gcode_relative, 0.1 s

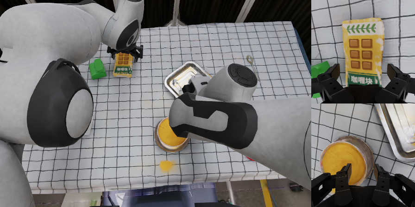R 361 -117 89, -3 22 -98, 25 -94 -22, 43. L 672 126 46, 1 20 -98, -8 -98 -20, 85. Camera 158 4 779, 38 -1 -93, -3 -100 0

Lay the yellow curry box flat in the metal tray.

T1 G91 G1 X-0.6 Y-9.3 Z9.6 A-0.7 B0.1 C-1.8 S46.4
T2 G91 G1 X0.0 Y0.9 Z-2.9
